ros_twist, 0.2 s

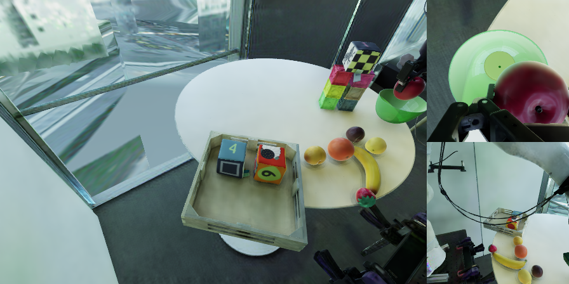R 469 -447 143, -2 -2 -100, 33 94 -2, 72. Camera 315 448 518, 58 -38 -72, -55 -84 0

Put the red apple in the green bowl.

twist: {linear: {x: -0.008, y: -0.032, z: -0.019}, angular: {x: -0.01, y: 0.01, z: -0.01}}
gripper: {position: 0.032}
